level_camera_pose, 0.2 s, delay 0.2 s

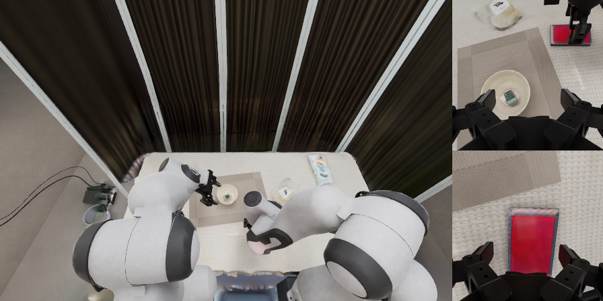R 139 1008 321, 18 98 -3, 96 -19 -19, 85. L -65 896 458, 61 79 1, -12 10 -99, 85. Camera 1067, -2 77 64, 100 3 0
R535752330518598497596481481085 L484724365561579501488510401085

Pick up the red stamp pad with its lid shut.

L484722358567574500482516403085
